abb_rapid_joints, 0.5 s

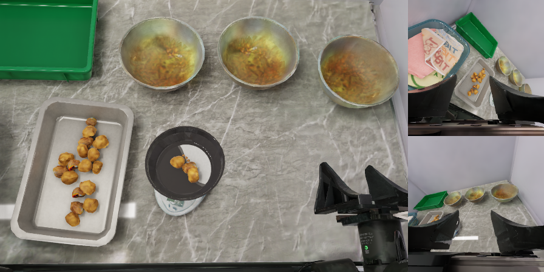R joints 7 0 32 -30 6 15, 174 -291 278, 100 2 4, 3 -97 -26, 82. L joints -11 15 48 -55 -25 -42, 152 327 258, 90 26 -35, 42 -76 50, 82. Camera 3 -10 848, 37 -8 -93, -2 -100 8
T_ROB_R: MoveAbsJ [6.6,0.2,32.0,-30.0,5.9,14.9], vmax, fine, tool0;
T_ROB_R: g_MoveTo 82.2;
T_ROB_L: MoveAbsJ [-11.4,14.9,47.8,-55.2,-25.1,-42.3], vmax, fine, tool0;
T_ROB_L: g_MoveTo 82.2;

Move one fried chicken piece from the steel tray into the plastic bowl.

T_ROB_L: MoveAbsJ [-27.7,47.4,56.4,-69.9,-11.2,-33.7], vmax, fine, tool0;
T_ROB_L: g_MoveTo 73.2;
